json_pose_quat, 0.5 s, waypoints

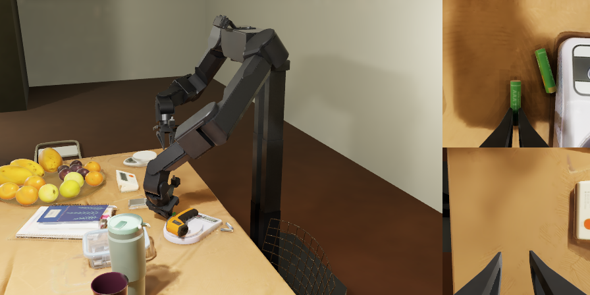R 403 -144 131, 8 42 -91, 100 1 9, 29. L 500 244 14, -31 -31 -90, -65 76 -4, 5. Base. Camera 836 1703 817, -32 -88 -34, -94 34 0
{"right": {"position": [0.403, -0.144, 0.131], "rotation": [0.120, -0.681, -0.699, -0.181], "gripper": 0.029}, "left": {"position": [0.500, 0.244, 0.014], "rotation": [0.203, 0.332, -0.916, 0.095], "gripper": 0.005}, "base": [0.000, 0.000, 0.000]}

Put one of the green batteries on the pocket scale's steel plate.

{"right": {"gripper": 0.030}, "left": {"position": [0.494, 0.242, 0.027], "rotation": [0.203, 0.329, -0.918, 0.087], "gripper": 0.003}}
